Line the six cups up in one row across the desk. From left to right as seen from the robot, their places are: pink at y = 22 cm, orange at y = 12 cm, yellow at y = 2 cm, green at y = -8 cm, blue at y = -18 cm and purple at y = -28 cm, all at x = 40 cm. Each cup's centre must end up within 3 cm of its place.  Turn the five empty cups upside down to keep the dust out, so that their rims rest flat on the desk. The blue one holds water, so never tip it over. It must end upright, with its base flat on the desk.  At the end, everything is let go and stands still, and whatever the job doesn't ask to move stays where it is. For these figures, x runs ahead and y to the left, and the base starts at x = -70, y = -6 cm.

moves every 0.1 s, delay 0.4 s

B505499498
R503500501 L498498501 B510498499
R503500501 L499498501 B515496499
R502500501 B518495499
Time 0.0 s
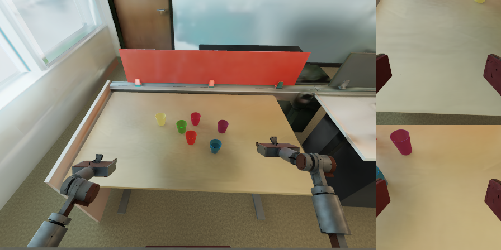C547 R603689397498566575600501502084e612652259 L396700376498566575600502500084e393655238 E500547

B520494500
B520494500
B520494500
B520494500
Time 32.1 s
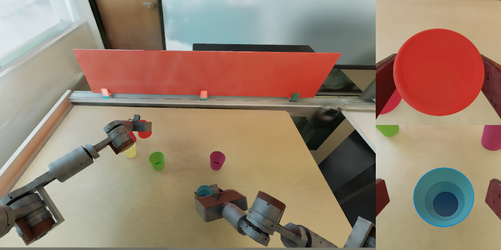C548 R522678325472572564595509531085e618651264 L441677417511571570599496489062e382631300 E500547

R500501499
R500500499
hold
hold
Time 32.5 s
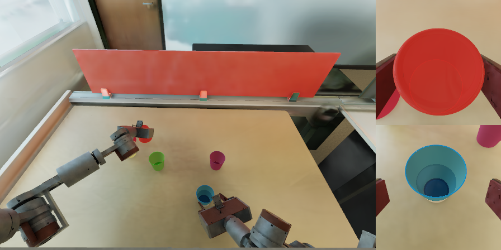C548 R524680320474571566593500537085e620653256 L442685416508571570599500488062e386633298 E500547

R497508505 L500505500499500500490
R495515512499500501500 L500510499498500500490
R494520517e494503490 L500511499498500500490
R493522519e490504487 L500511500498500500490
R494520515 L500509500498500500490
R495515513 L501506500
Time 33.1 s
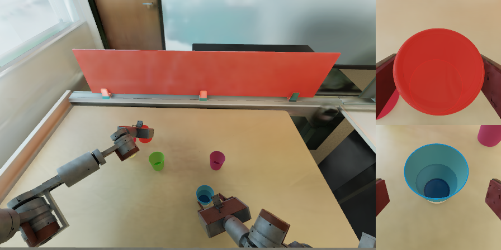C548 R524682321474571566593500536085e619653254 L441686416508572569599500488062e386633298 E500547

R496510509 L501504500499501500490
R497507506e493503491 L500504499
R499503503500499500460e494503489 L500502499499500500517
R500502499500500500460 L500501500499500500517
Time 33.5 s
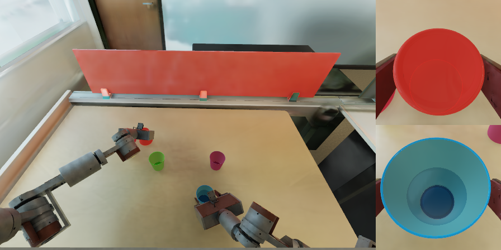C548 R521690328474571566593501536085e616654252 L441690416508574567599500488062e387633299 E500547

R500501499500500500460 L500501500500500500512
R500500500500500500460
R500500500500500500460
hold
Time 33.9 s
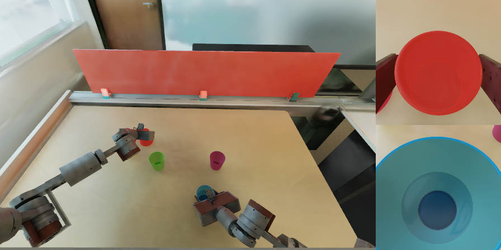C548 R520693330474571566593500537075e614655250 L442691416509574566599499488073e387633299 E500547

R500496500 L499495495
R500491500 L499489491
R500480500 L500479479500504500500
R500471500 L503470467500508500500
R499463509 L514471459501514500500
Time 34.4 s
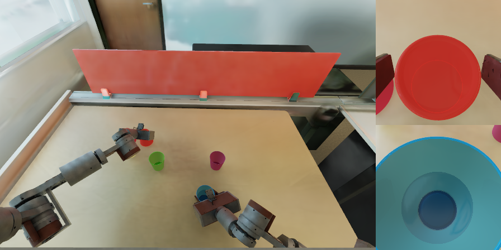C548 R520693330474571566593500537075e614655250 L442690416509574566599499488079e386633299 E500547

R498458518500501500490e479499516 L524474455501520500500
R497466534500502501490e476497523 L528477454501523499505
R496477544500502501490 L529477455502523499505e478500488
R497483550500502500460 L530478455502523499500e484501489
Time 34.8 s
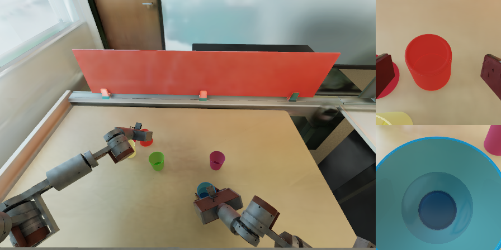C548 R520683331474571565593500537075e612654253 L444680406515574566598499479079e378633295 E500547

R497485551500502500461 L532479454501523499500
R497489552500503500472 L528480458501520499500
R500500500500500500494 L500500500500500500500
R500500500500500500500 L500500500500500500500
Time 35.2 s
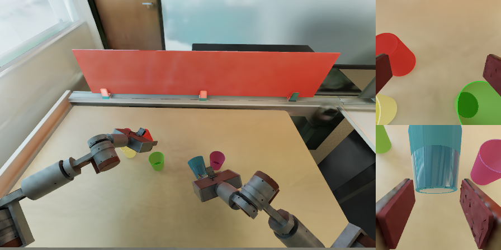C548 R519671346475571566594500535034e605653263 L456669386537572559585500447083e367632291 E500547

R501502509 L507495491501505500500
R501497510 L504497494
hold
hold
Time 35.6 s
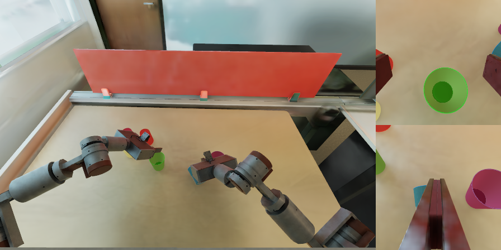C548 R519668357477571566594501533000e601650272 L463665377547571552575499434083e363630291 E500547

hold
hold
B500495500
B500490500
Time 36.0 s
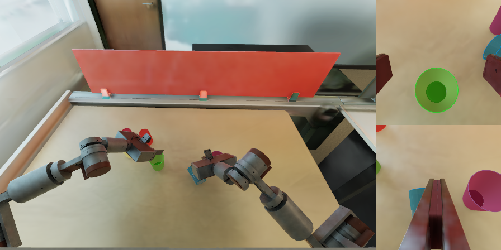C548 R519668360477571566595501532000e601649274 L465664374549571550573499431083e363630291 E500547

B499485500
B499482500
B499481500
B499481500
B498481500
B498481500
B498481500
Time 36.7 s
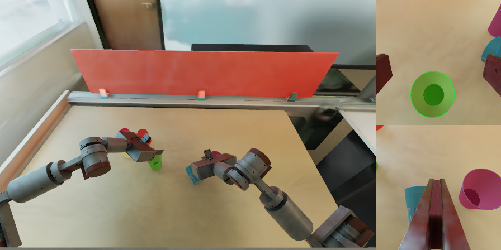C547 R517672355477571566595500532000e599654269 L463668370549571550572499431083e361634287 E500547

B497481500
B497481500
B497481500
B497481500
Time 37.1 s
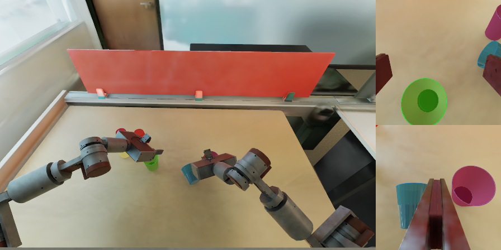C547 R520669358478571567595500532000e601651271 L467665372549571550572499431083e364631289 E500547

B497481500
B497481500
B497480500
B497480500
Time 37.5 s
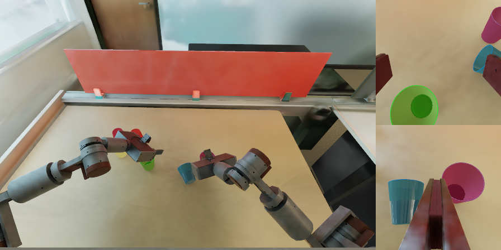C548 R520667352477571566594500533000e602649267 L466663366549571551573499432083e365629281 E500547

B497480500
B498485500
B498490500
B498495500
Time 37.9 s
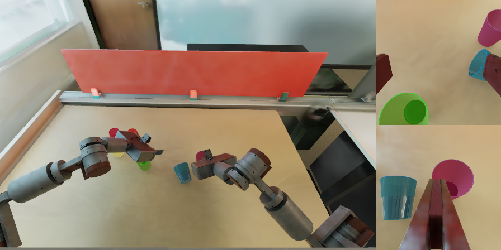C547 R519670356477571566595500532000e600652270 L465666370549571550572499431083e362632287 E500547

hold
hold
hold
R502500501499501503540 L503502499497497500500
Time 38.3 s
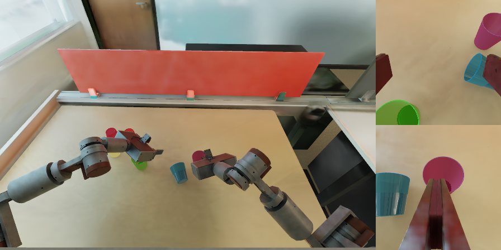C547 R518669358477571566594500533000e600651273 L464665372549571551573499432083e362631288 E500547

R505499502498502506540 L506504498495495500500
R509498503494506514540 L511505496489490500500
R512496505492509520540 L514507494484485500500e549517506
R514496506490510524528 L518506494481481500500e560517507
R514496505489511527508 L520508492478478499500
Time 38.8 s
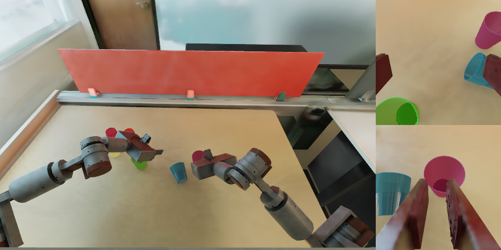C547 R518669358475571565595503533027e601651272 L464666372547573550575497434083e365632289 E500547

R515496505489512528500 L519507493478479499500
R514497505489511528500 L518506494479479500500
R513497505489511528500 L518505494478478500500
R513497505489512528500e499505474 L518505494478478499500
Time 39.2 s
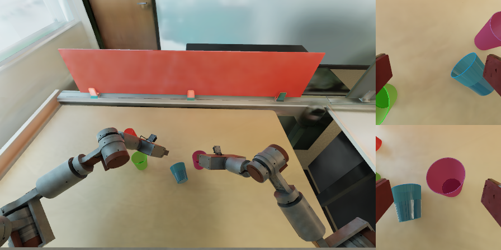C547 R522667361461569560592536518078e606652267 L469669370535584541589484457083e383636293 E500547

R513497505488512528500e495505474 L518505493478479499500
R513496504488511528500 L518506493478479500500
R513495505489511528500 L519505493480481500500
R513496506489512528500 L519506493482483499500e520480516
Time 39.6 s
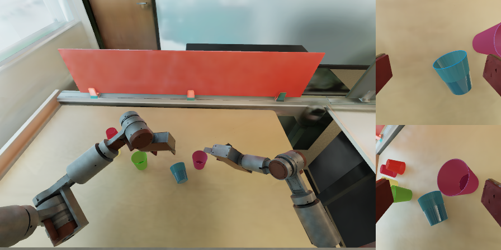C547 R528665363444559557570571495078e610654257 L476672367525594522597476496083e404633300 E500547

R513496506490511525500 L514504495488488499500e506483515
R513495505490509523500 L508502498493493500500
R510497504493506516500 L504501499497497500500
R507498503496504509500 L502500500
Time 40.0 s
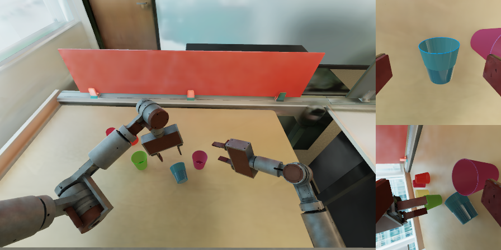C547 R533662365432543559533590472078e608656247 L483675364522598499592480532083e418627305 E500547

R504499501499502504500 Le491495507
Le491495507
hold
hold
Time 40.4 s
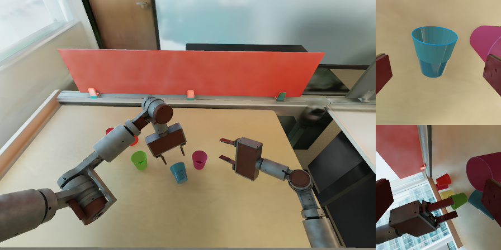C547 R537660368428531562504591459078e606656242 L486676363522597492589483543083e420623308 E500547

hold
hold
hold
hold
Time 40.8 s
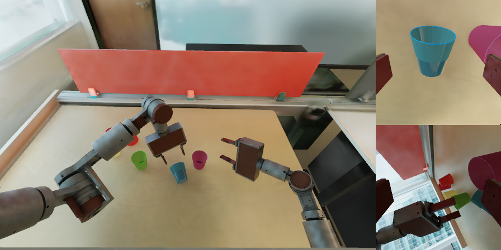C547 R538660368428530563501591458078e605656241 L486676364523597492589483543083e418622310 E500547

hold
hold
L498501499500502500500
L496500499500504501500
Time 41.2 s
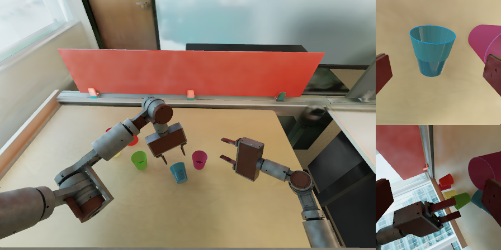C547 R538660368428530563501591458078e605656241 L486676363523597492589483543083e418622310 E500547

L496503499499504501500
L498506499500504500500e489494507
L502518498e490498504
L504528498
L506530497
L506530496
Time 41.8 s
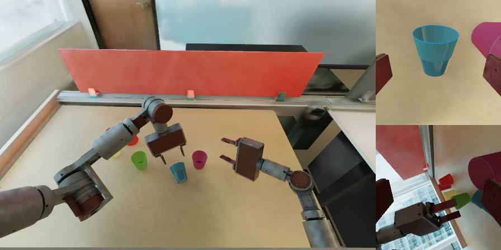C547 R538660368428530563501591458078e605656241 L485677363522597490591483538083e417621310 E500547

L506528497e502501499
L506526497e502500501
L505520497
L504516498
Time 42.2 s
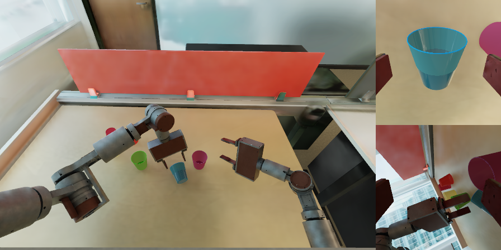C547 R538660368428530563501591458078e605656241 L487687362522597490591483537083e416622310 E500547

L503511499
L502508499
L501506499
L501504499
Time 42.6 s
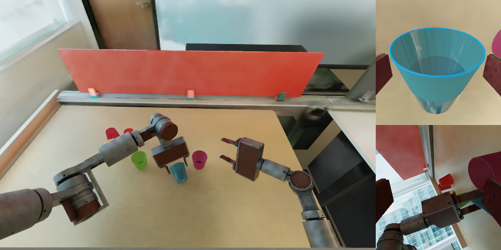C547 R538660368428530563501591458078e605656241 L489697361522597490591483537084e417623310 E500547

L501502500500500500460e498497503
L500501500500500500460e498497504
L500500500500500500460
L500501500500500500460
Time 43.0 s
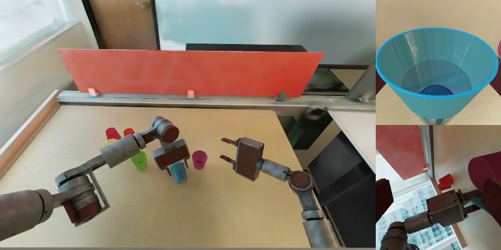C547 R538660368428530563501591458078e605656241 L490700361522597490591483537084e418623309 E500547

L500501500500500500460
L499496500
L500491500
L500483500502501500490
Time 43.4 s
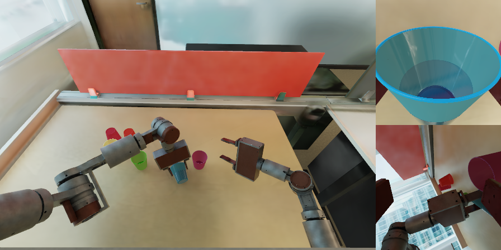C547 R538660368428530563501591458078e605656241 L490700361522597490591483537073e417623309 E500547

L500475501505502500490
L500478512512505501490
L501484523517507501490
L502490527519508501490
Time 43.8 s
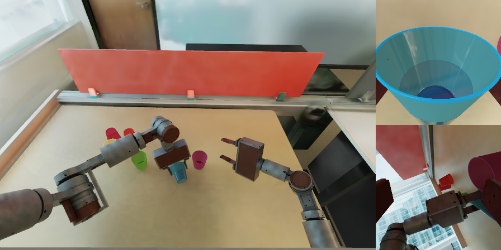C547 R538660368428530563501591458078e605656241 L490698360522597491591483537073e416623310 E500547

L502493527520508501490e497512490
L502495526520508501490e498517485
L503496524519508501490
L503496523520508501490
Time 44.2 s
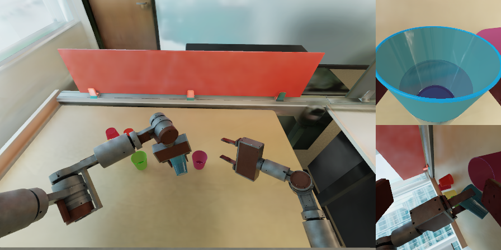C547 R538660368428530563501591458078e605656241 L491689367521597507594478526073e413623310 E500547

L501496523520508501490e495520480
L502497523520508501490e499523475
L503498521520507500490
L503497522520508500490
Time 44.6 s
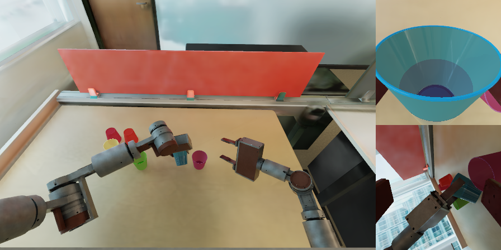C547 R538660368428530563501591458078e605656241 L492686378522592533596475507073e410628305 E500547

L501498523520508501490e496517478
L502497523520508501490e501519474
L503498521519508501490
L503497523520508501490
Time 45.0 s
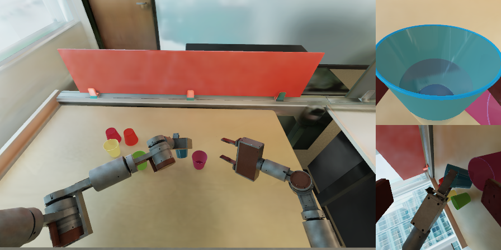C547 R538660368428530563501591458078e605656241 L493684388526578557596476488073e408635298 E500547

L502497525520508501490e502510485
L503498527519508501490e509509485
L505498527519508501490
L504503521516507501490
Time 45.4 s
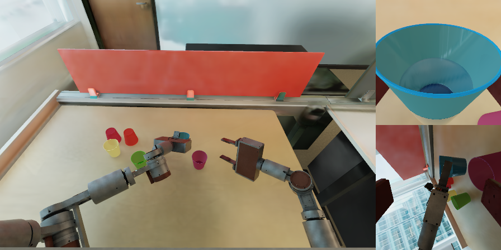C547 R538660368428530563501591458078e605656241 L494682399533559574594484471073e407641290 E500547

L503510514512506501490
L504513505506503501490
L505513499
L503506499e514498495
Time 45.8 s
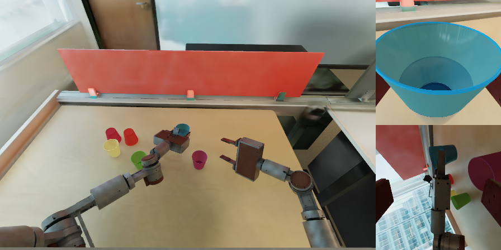C547 R538660368428530563501591458078e605656241 L494682411541537583590496458072e411644284 E500547

L502501499e498500502
hold
hold
hold
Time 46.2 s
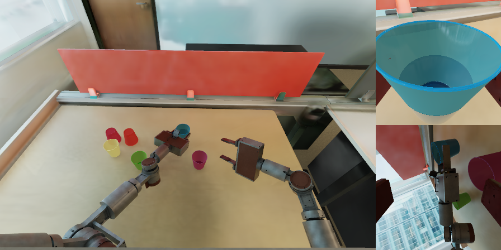C547 R538660368428530563501591458078e605656241 L495686413544531584589499454072e427645276 E500547

hold
R505500500 L500505500
R511500500 L500511500
R526500501 L500512500
R538502501 L499514499
R531501501 L500510499
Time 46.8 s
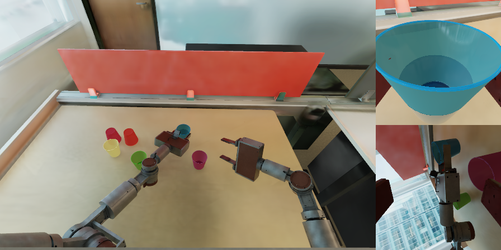C547 R538660368428530563501591458078e606657241 L494687413544531584589500454072e427645276 E500547

R519502501 L500510500e483506509
R508500500 L500506500e470501517
R502501500 L497504501
L498502501501501501514e482498512
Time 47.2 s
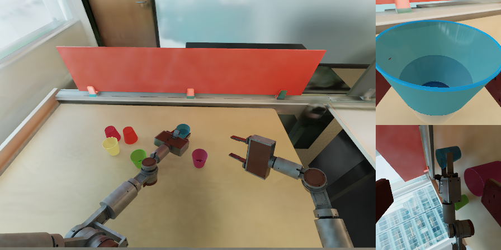C547 R548659368429530564500591458078e610658241 L493689413544531584588500453072e426647277 E500547

L499501500501501501513
L500501500500500500510
hold
hold
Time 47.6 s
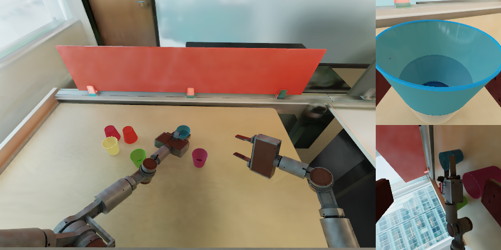C546 R556654367430530565500591458078e615654240 L499687412546532583588499452073e420643283 E500547

hold
hold
hold
L497498494
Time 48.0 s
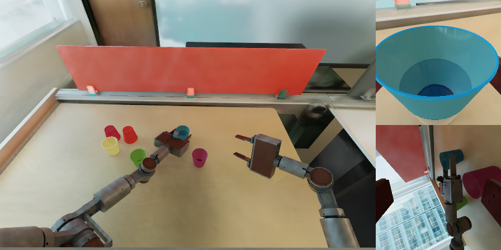C546 R556654367430530565500591458078e615654240 L498687413546531583588500452086e419643284 E500547

L494496488
L492492471497500500500
L489486459494500501500
L502487443487500505500e433495517
L517488434482501508500e463493515
L529482436481502509500e497495512
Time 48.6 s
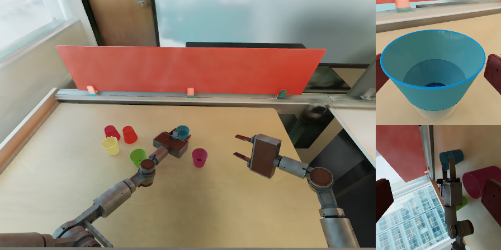C546 R556654367430530565500591458078e615654240 L497684410546530584588501452085e417644280 E500547

L529479446483501508500
L530477451485500507500
L531478451485500507500e552503490
L525498462489500505500e549509476
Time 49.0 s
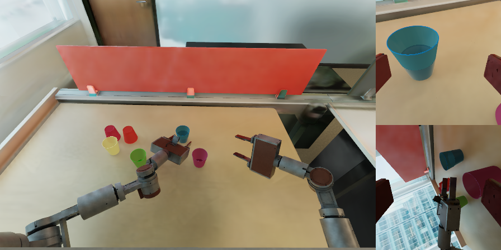C546 R556654367430530565500591458078e615654240 L499676390542547578588501452085e401644284 E500547

L519519472492500502500
L508524486495500502500
L502519496e510507482
L500510500e508506484
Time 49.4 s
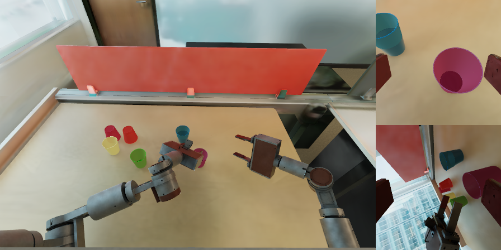C546 R556654367430530565500591458078e615654240 L511667370536566566587501452085e414643285 E500547

L500504499
hold
hold
hold
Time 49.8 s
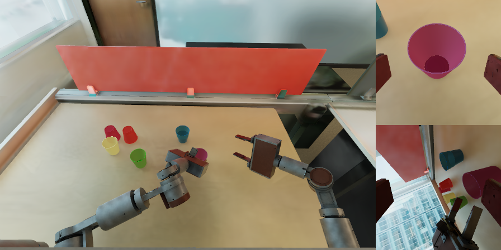C547 R554656371429530564500591458078e615656244 L513677367534571562588500453085e421648281 E500547

L503507507
L506513513501501500500
L508517517
L508520519e513497502
L508517517e513497501
L508514513
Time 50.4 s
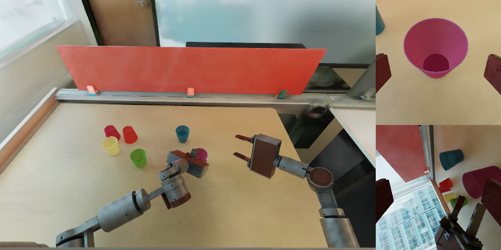C547 R554656371429530564500591458078e615656244 L514680369534571562588500452085e422648279 E500547

L505510509
L503506506
L502503503500500500460
L500501501500499500460
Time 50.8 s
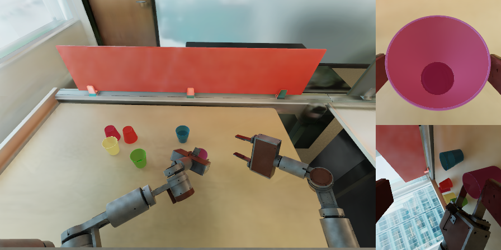C547 R554656371429530564500591458078e615656244 L517687376534571562588500452085e426646281 E500547

L500501500500499500460
L500501500500500500460
L500500500500500500460
hold
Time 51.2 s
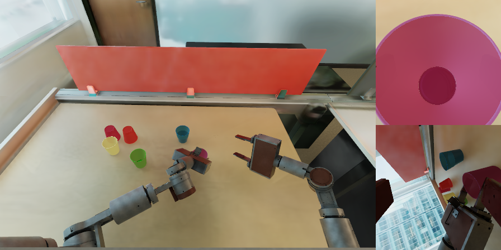C547 R554656371429530564500591458078e615656244 L518689378534571562588500452075e427645282 E500547

hold
L500494500
L500486500
L500481500495495494490
L500478500490490488490
L499481500486486482490
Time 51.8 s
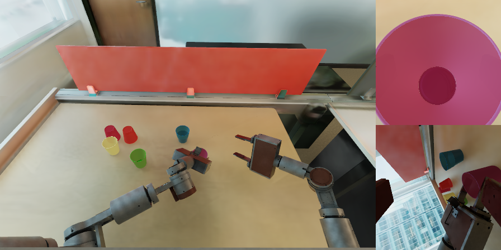C547 R554656371429530564500591458078e615656244 L518689378534571562588500452075e428645282 E500547

L498485500483483478490e497499504
L496487500482482477490e493499507
L494487502483482478490
L495489500482482478490
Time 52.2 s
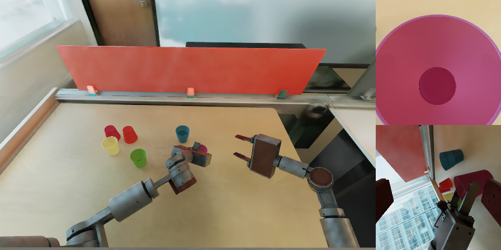C547 R554656371429530564500591458078e615656244 L518681378536572559591485462075e429645282 E500547

L495490500481482478490e494502500
R492500499 L494489500481482477490e488502503
R485499498 L493489501483483478490
R467499496 L494489501482482478490
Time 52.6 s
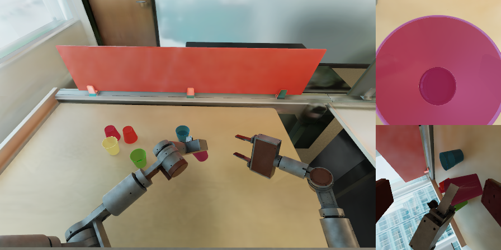C547 R554656371429530564500591458078e615656244 L516675379546573551586449496075e429645282 E500547

R452498495499500501500 L494490500481482477490e496504493
R445498497 L494488501482482477490e490505495
R445499499 L492489501483483478490
R460500502 L493488501484484480490
